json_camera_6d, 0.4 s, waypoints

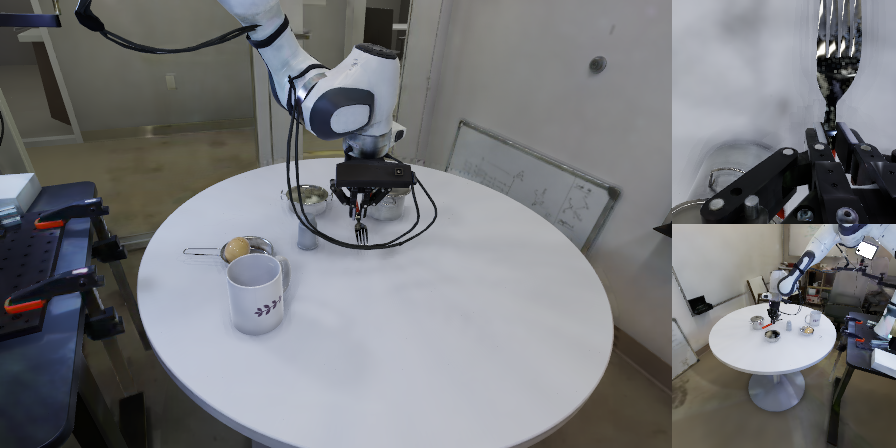R 47 -22 822, -5 74 67, -100 -2 -5, 13. Camera 455, 4 -85 -53
{"arm": {"position": [0.047, -0.022, 0.822], "rotation": [0.025, 0.672, -0.740, -0.999, -0.018, -0.051], "gripper": 0.013}}

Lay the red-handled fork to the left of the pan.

{"arm": {"position": [0.032, -0.056, 0.802], "rotation": [-0.030, 0.680, -0.733, -0.999, -0.053, -0.008], "gripper": 0.000}}
